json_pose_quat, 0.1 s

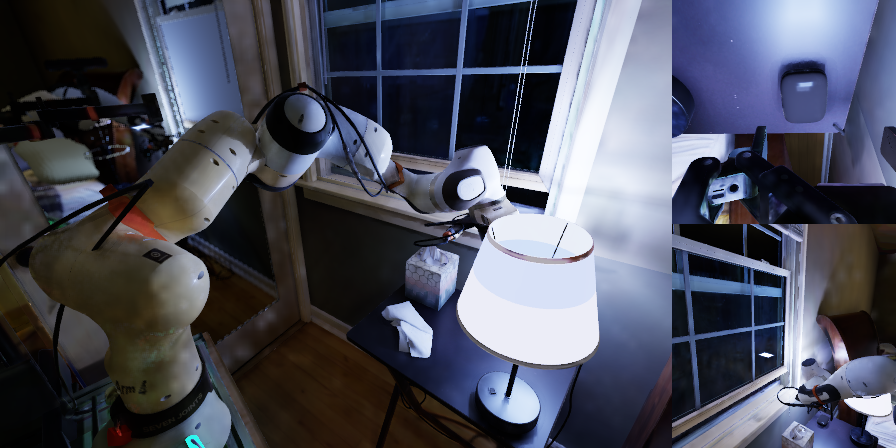R 747 -140 150, 6 -42 -91, 99 15 -1, 85. Camera 38 -446 686, 49 74 -46, 81 -58 -7
{"arm": {"position": [0.747, -0.140, 0.150], "rotation": [0.161, 0.636, 0.741, -0.143], "gripper": 0.085}}

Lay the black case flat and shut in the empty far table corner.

{"arm": {"position": [0.750, -0.140, 0.151], "rotation": [0.162, 0.636, 0.741, -0.143], "gripper": 0.084}}
